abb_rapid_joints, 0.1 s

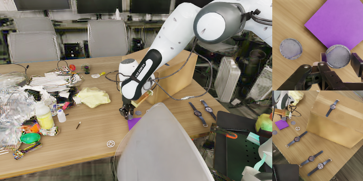R joints -7 60 -3 -91 0 152 3, 646 -109 35, 0 -1 -100, 17 98 -1, 40. Camera 309 544 700, 35 -76 -55, -90 -43 3
MoveAbsJ [-6.7,60.2,-3.3,-90.9,0.1,151.5,3.4], vmax, fine, tool0;
g_MoveTo 40.2;

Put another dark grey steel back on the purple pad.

MoveAbsJ [-7.2,62.5,-2.5,-88.3,0.8,150.9,2.8], vmax, fine, tool0;
g_MoveTo 0.5;
